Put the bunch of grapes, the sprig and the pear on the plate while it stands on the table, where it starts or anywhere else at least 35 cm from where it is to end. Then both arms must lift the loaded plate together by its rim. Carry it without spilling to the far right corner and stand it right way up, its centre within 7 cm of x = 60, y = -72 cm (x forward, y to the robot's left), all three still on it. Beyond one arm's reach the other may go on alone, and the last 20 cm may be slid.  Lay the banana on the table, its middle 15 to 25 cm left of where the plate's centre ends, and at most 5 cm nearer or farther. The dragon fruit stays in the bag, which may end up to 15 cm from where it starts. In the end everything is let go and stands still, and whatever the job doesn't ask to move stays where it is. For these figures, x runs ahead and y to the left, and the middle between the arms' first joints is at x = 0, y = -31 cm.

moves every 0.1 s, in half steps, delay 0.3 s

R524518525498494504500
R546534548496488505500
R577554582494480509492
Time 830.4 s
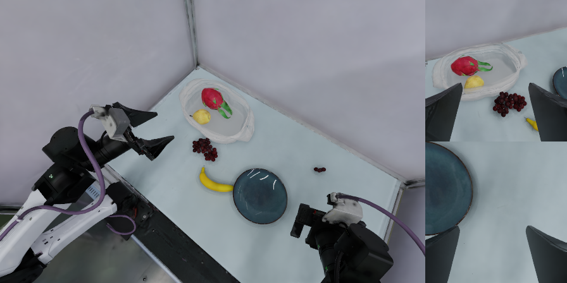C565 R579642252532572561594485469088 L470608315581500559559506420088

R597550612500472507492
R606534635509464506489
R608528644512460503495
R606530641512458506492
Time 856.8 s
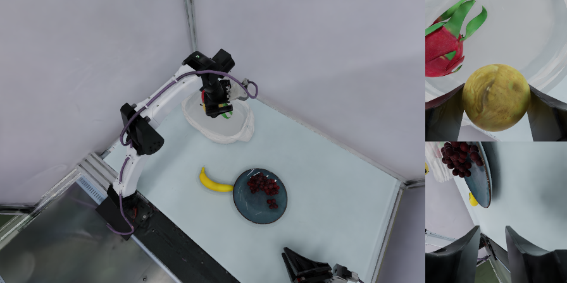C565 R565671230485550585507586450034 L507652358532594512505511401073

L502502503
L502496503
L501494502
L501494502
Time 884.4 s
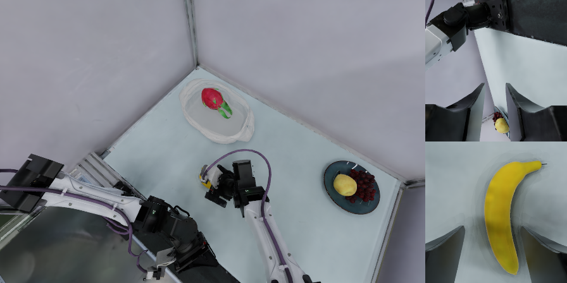C565 R505681284435572525536500593074 L504658223546550427473587542028

R495518514497506500500
R500508513499506498500
R501498514502506499500
R503498510502506499500
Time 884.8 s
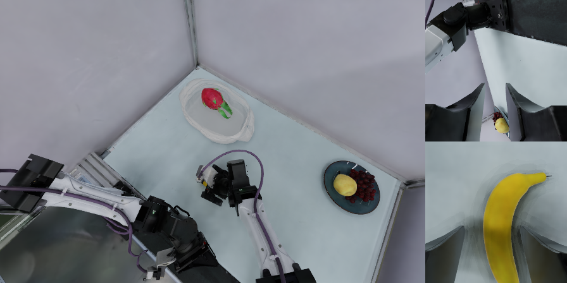C565 R502685285435572524535500594074 L504658223546550427473587542028

R503500508502506499500
R503500508
R505500506502504499460
R504500505502504496460
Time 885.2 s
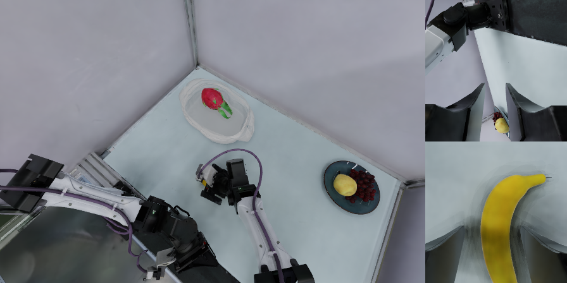C565 R501685286435572524535501594074 L504658223546550427473587542028

R505502504502502496460
R504502502500502497464
R503500500502502499466
R503500500502502499467
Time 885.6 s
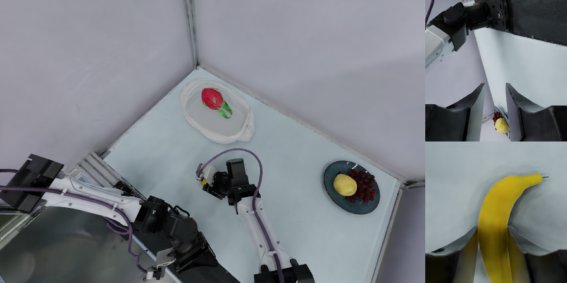C565 R501685287435572525537501593035 L504658223546550427473587542028

R504502499502500499468
R502502496499500498468
R510472497
R519442498500502500490
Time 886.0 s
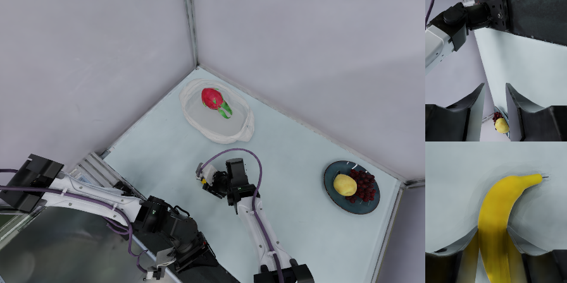C565 R501685287436572526538500593032 L504658223546550427473587542028

R517444500
R513446500
R509452506
R508460507
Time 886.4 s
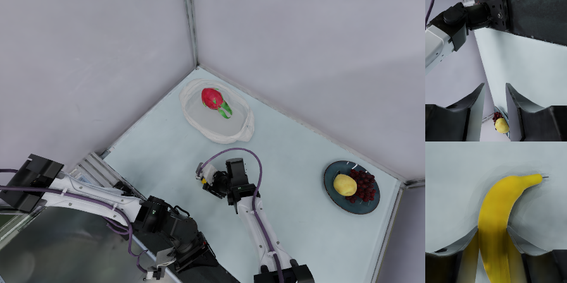C565 R502685287436573525538501593032 L504658223546550427473587542028

R508462507
R507462510506500501490
R506464511506498501490
R503474508
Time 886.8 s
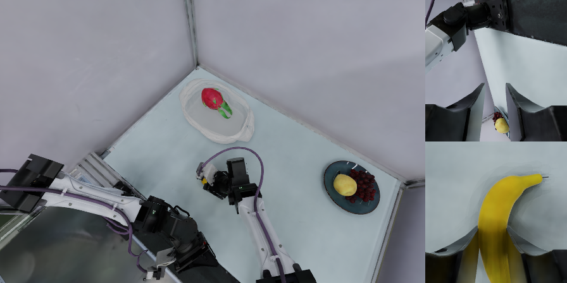C565 R502683286436573524538502592032 L504658223546550427473587542028

R500490500
R498504494
R498508494
R496508495
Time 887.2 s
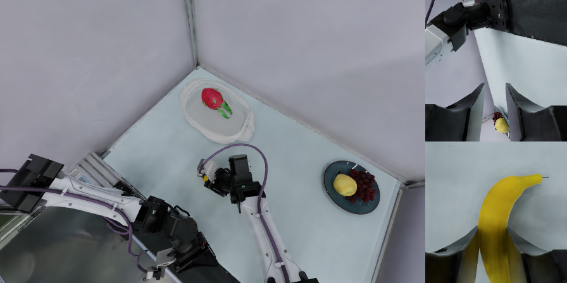C565 R503677288436572527539499592032 L504658223546550427473587542028

R498506497
R496506498
R498506497
R498506497
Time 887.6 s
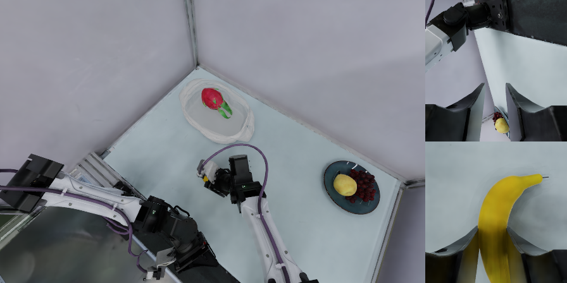C565 R503677288436573527538499593032 L504658223546550427473587542028

R498506497
R498506497
R498506497
R530500507498508501490
R563496518498516501490
R611490532498528501490
R643486540500536500490
R654482545500538500490
R650478547500538500490
R646480551500538500490
R646494548497538500490
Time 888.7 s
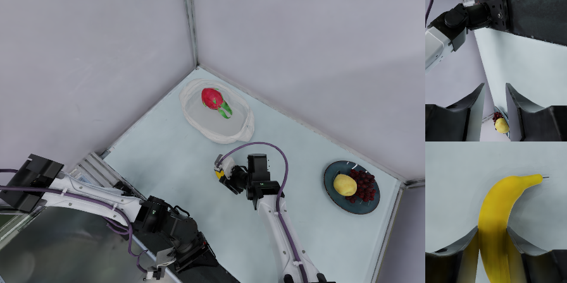C565 R520677292441572535551500586032 L504658223546550427473587542028

R647510542493540500490
R650516540491542502490
R653516540491544502490
R656514541491546502490
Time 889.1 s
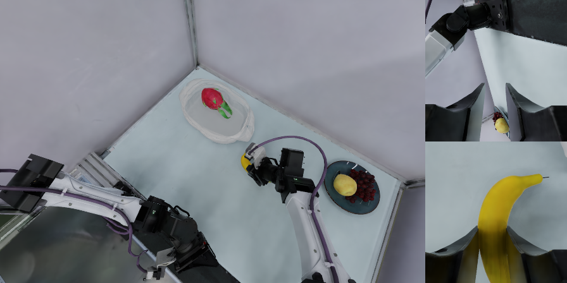C565 R544672300449571549567496574032 L504658223546550427473587542028

R656518541491548502490
R657522540491548502490
R646528535490546503490
R638530531488546501490
